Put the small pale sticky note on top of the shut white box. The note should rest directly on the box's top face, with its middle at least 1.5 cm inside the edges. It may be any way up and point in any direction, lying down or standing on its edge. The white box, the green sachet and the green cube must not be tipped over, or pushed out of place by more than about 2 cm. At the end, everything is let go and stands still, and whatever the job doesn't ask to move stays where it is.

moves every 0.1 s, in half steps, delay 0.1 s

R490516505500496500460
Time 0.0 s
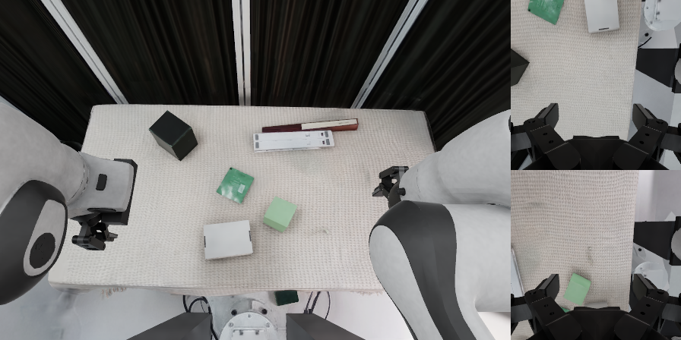C569 R562636279500600501498501400085e561554160 L436636283497600502498502400085e436554162

R484532510500492500460
R470564516500488500460
R459596520497484500464
R452628519497482500473
R449648519496480502482
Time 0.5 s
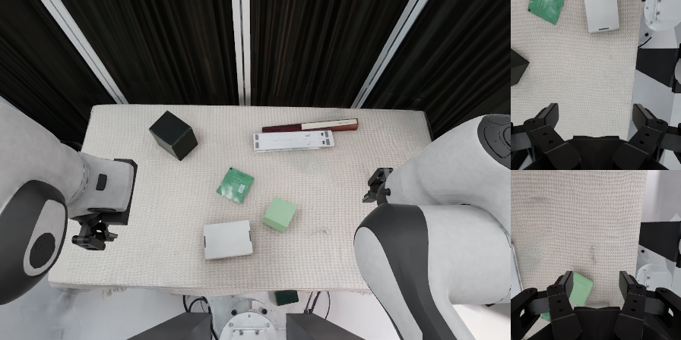C569 R559643282501600502502502400049e562552164 L436636283497600502498502400085e436554162

R454660516496480502491
R458664514496480502500
R467664511496480502500
R471664509496480502500
R476654506495480503500
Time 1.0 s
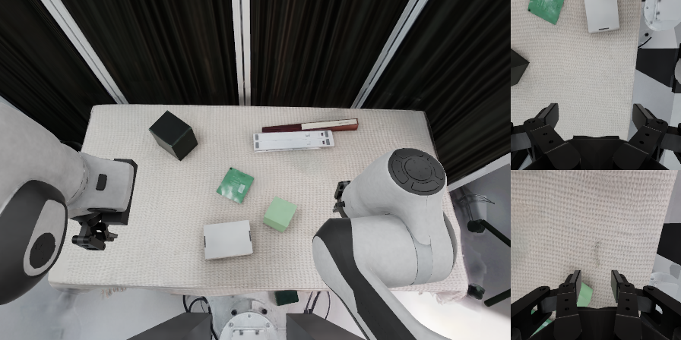C569 R552670285501600502513502401036e561547183 L436636283497600502498502400085e436554162

R480644504495480503500
R486622501496482502500
R489604501496484502500
R493578499497486500500
R493558499497488500500
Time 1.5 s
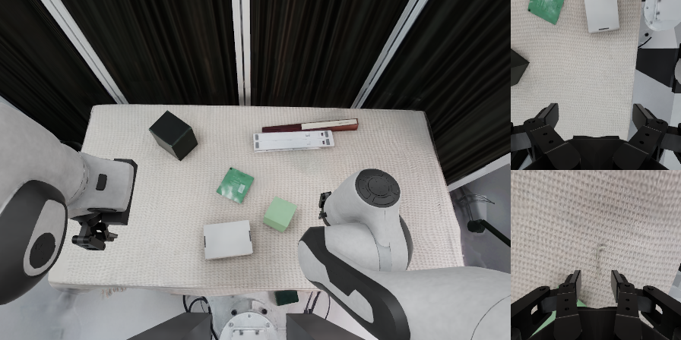C569 R550692286500600501523501403036e559546206 L436636283497600502498502400085e436554162

R494540500499490501500
R495526503499490501500
R495516503500492500500
R495512503
R495510503
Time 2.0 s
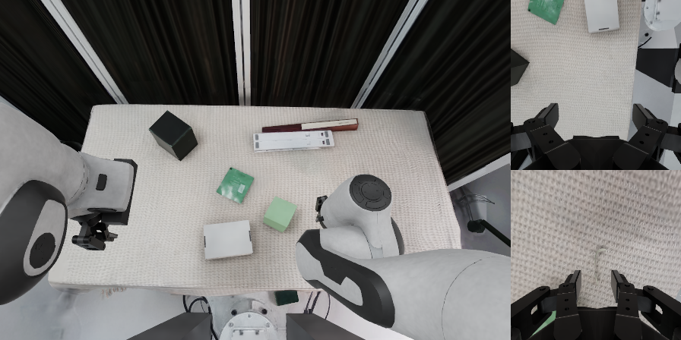C569 R549698286500600500526500403036e558547214 L436636283497600502498502400085e436554162

R496508502
R496508502
R496508502
R499506501
R500504503
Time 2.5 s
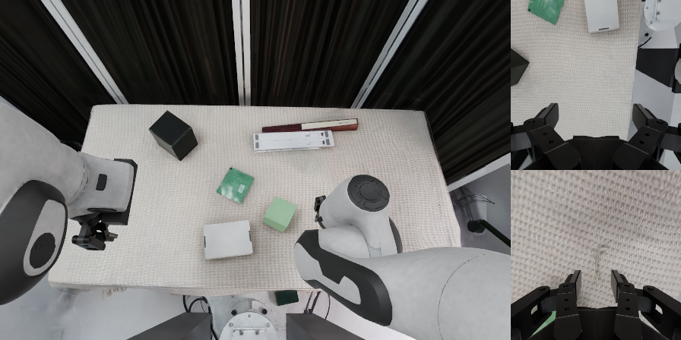C569 R549699286500600500528500404036e558547215 L436636283497600502498502400085e436554162

hold
hold
hold
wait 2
R501516499
R499532499
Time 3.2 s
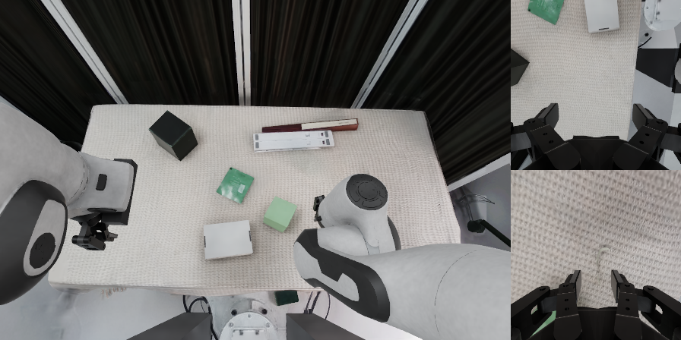C569 R548699286500600500528500404036e558548217 L436636283497600502498502400085e436554162

R499542499
R498546496
R498536496
R499530499
R497524503
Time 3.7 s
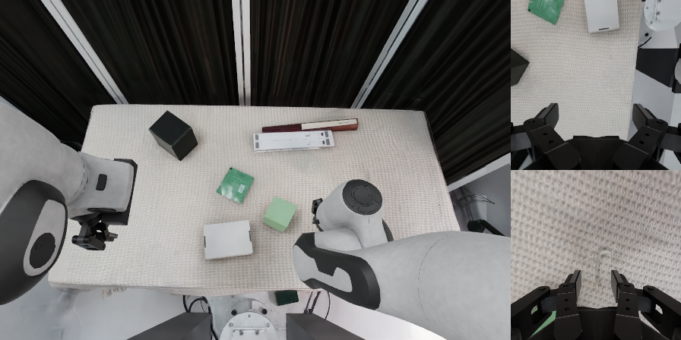C569 R548705286500600500529500404036e557550223 L436636283497600502498502400085e436554162

R499522504
R497522503
R497522503
R499520501
R497514503
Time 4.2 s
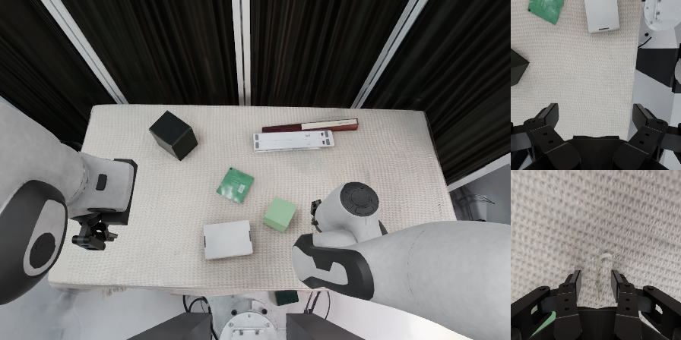C569 R549709286500600500530500405036e557551227 L436636283497600502498502400085e436554162

R496508502
R496504502
R496502502
hold
R497500500500504500464
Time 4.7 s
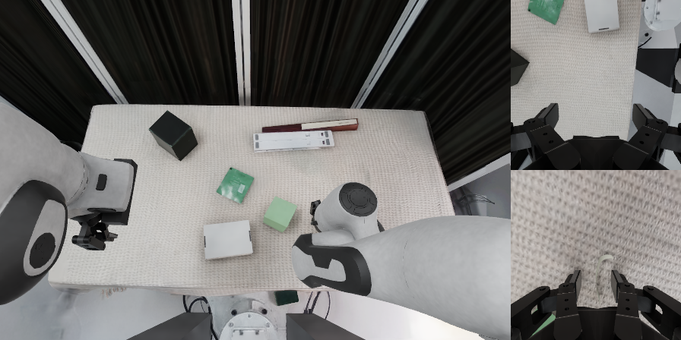C569 R549710286500600500530500405036e557552229 L436636283497600502498502400085e436554162

R497500500500504500464
R499500499500504500468
R500500500500502500477
R500500500500500500486
R500500500500500500495
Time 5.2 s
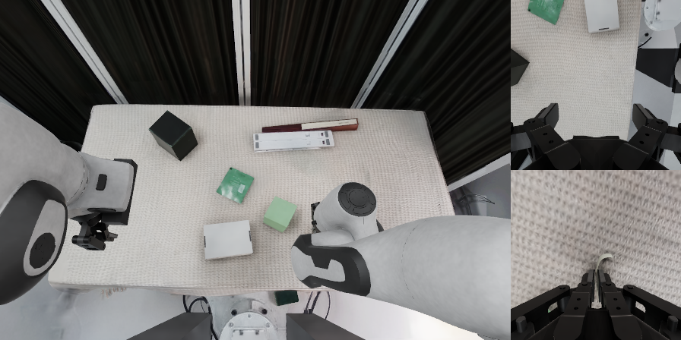C569 R548710286500600500528500404004e557552229 L436636283497600502498502400085e436554162

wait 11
R500482500
R500462500
R496424499
R491388495
R460362488
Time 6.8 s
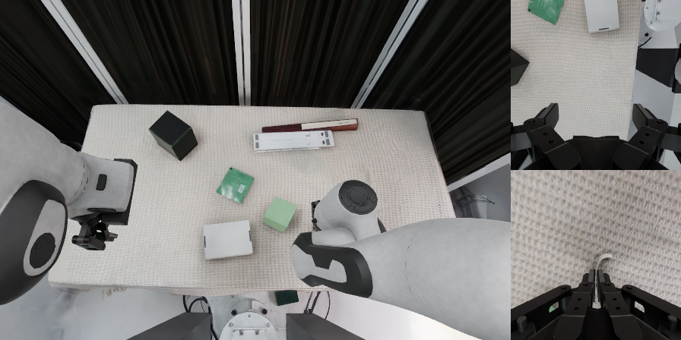C569 R548707288500600501528500404003e557551225 L436636283497600502498502400085e436554162

R431348482
R393362473
R370380466
R357412462
R352438462
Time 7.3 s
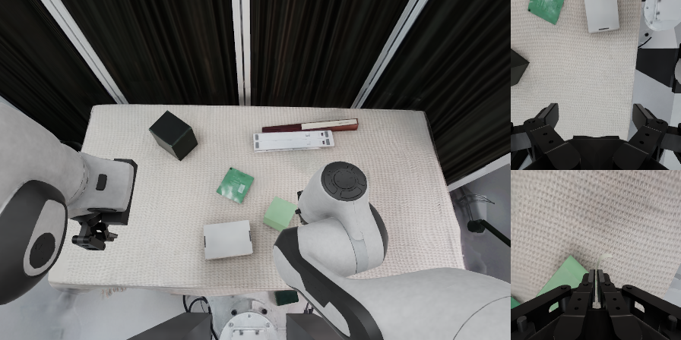C569 R533685288501600502529502404003e557546204 L436636283497600502498502400085e436554162

R349464465494502500497
R348480470493502502497
R348502473492502501497
R347522477492504501497
R364544479490504499497
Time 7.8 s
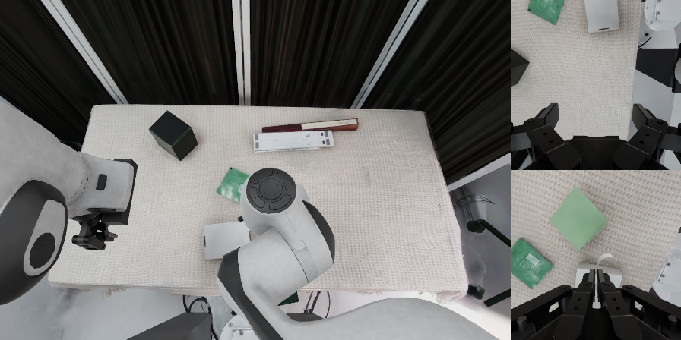C569 R503679283500600504529504404003e553546202 L436636283497600502498502400085e436554162

R380560485491502498497
R410568493493502499497
R433572500
R460562502
R476550503
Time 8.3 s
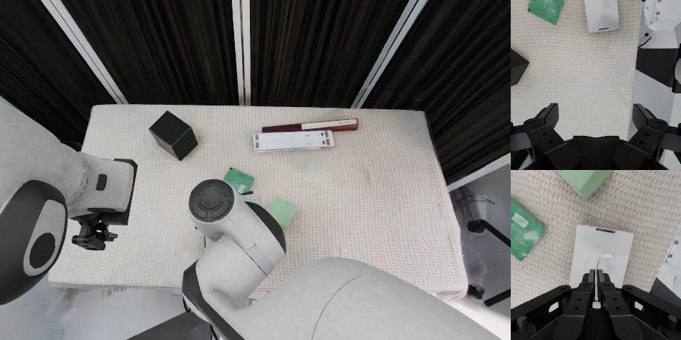C569 R485689280500600501528501404003e545549216 L436636283497600502498502400085e436554162

R486532501
R492518503
R495506503
hold
R499496501
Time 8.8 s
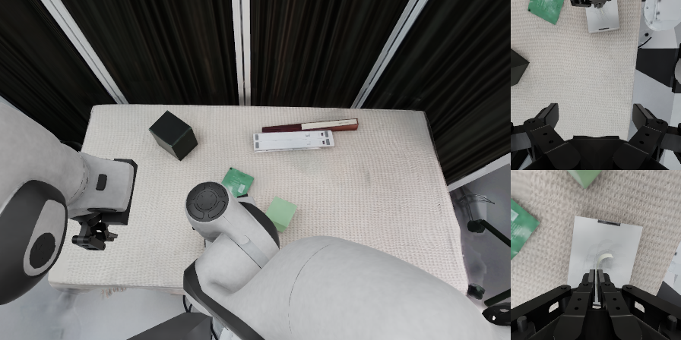C569 R482695280500600500528500404003e542552223 L436636283497600502498502400085e436554162

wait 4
R501506499
R501514499
R501520499
R501522499
R500526500
R500526500
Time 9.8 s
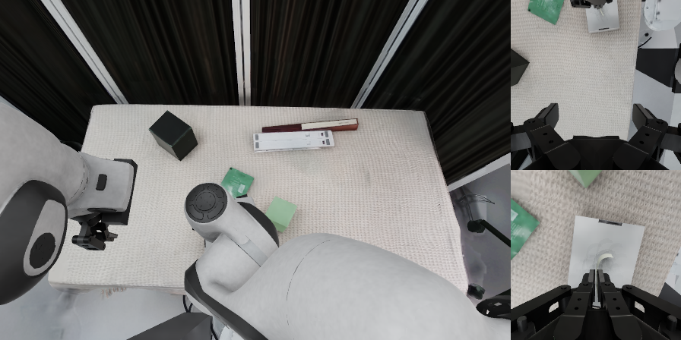C569 R482696281501600500528500404003e542552224 L436636283497600502498502400085e436554162

R500524500
R500518500
R499512501
R499506501
R499504501
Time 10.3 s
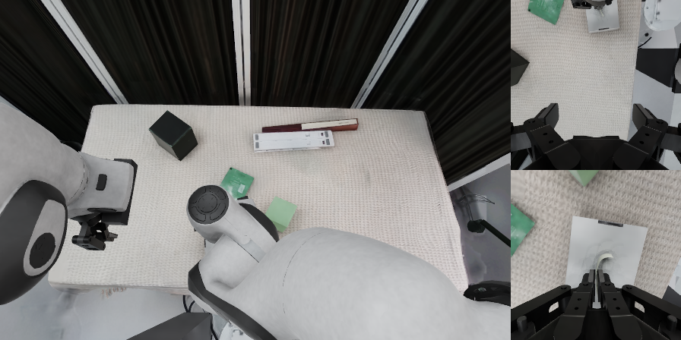C569 R482699280501600500528500404003e541554227 L436636283497600502498502400085e436554162

R497504503
R499504501
R499504501
hold
R499502501500500500525
R499500501500500500525
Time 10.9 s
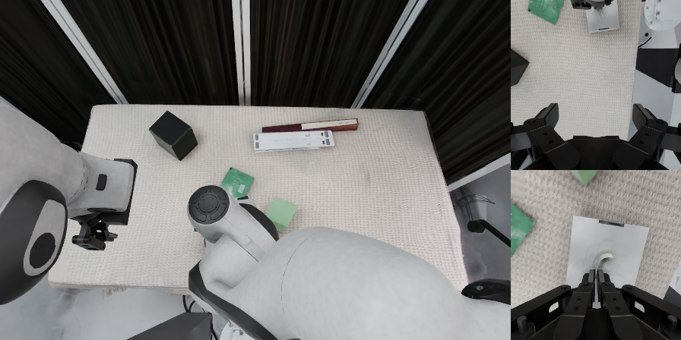C569 R482700281500600500528500404004e541554227 L436636283497600502498502400085e436554162

R500500500500500500523
R500500500500500500514
R500500500500500500505
hold
hold
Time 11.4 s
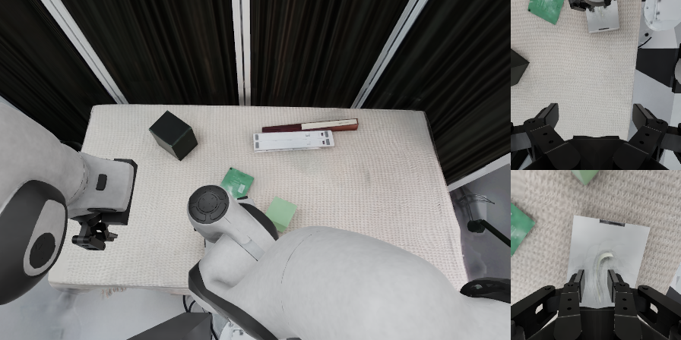C569 R482700281500600500528500404028e541554227 L436636283497600502498502400085e436554162

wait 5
R500482500
R500466500
R501430499
R502398494
R506384490
R512384487
R516416485
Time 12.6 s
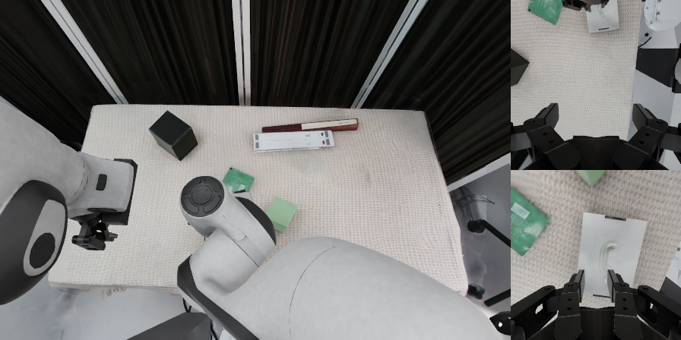C569 R480689283499600501526501403028e543551221 L436636283497600502498502400085e436554162

R519450482497494497500
R517476481496494499500
R517490481493496499500
R519494479493496499500
R517494481494496498500
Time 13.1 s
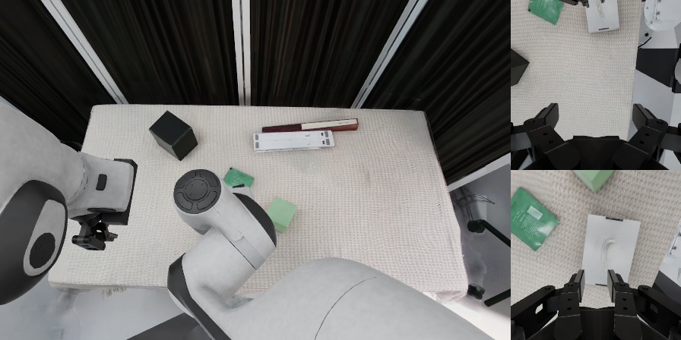C569 R480682283499600502526502403028e546549214 L436636283497600502498502400085e436554162

R516492485
R512492489
R508492494
R505494497
hold
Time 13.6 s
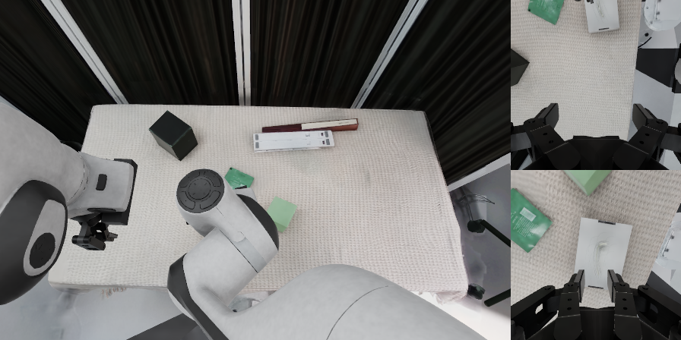C569 R482681281500600500528500404028e546548212 L436636283497600502498502400085e436554162

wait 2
R497504500
R496504502
R496504502
R496504502
R496504502
R496504502
R496504502
R496504502
R496504502
R497502503
R497502503
R497500503
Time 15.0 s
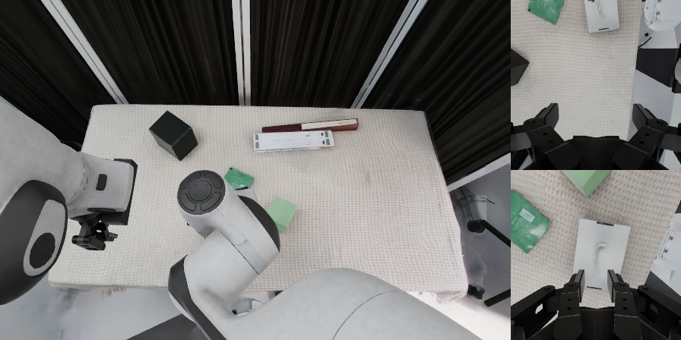C569 R483681280501600500528500404028e547548212 L436636283497600502498502400085e436554162

R496500504
R496498504
R496498504
R497500503
hold
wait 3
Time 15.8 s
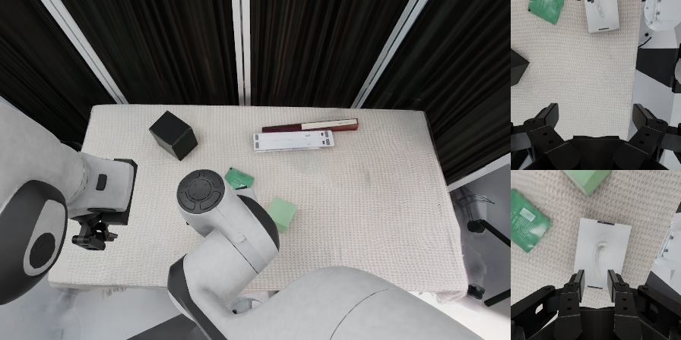C569 R482681281500600500528500404028e546548212 L436636283497600502498502400085e436554162

hold
hold
hold
hold
hold
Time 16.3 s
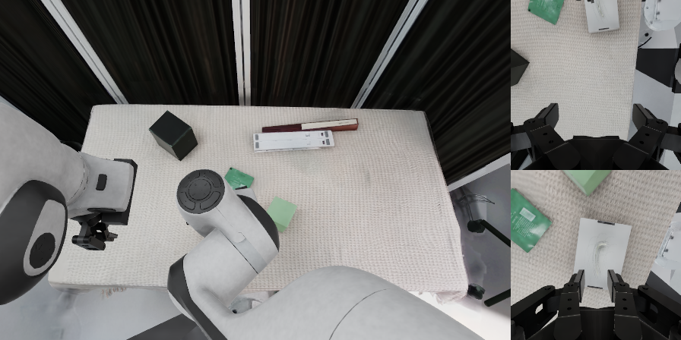C569 R482681281500600500528500404028e546548212 L436636283497600502498502400085e436554162

hold
hold
hold
hold
hold
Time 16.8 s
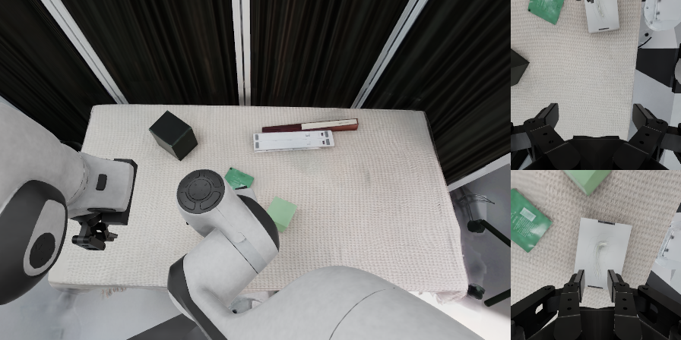C569 R482681281500600500528500404028e546548212 L436636283497600502498502400085e436554162

done
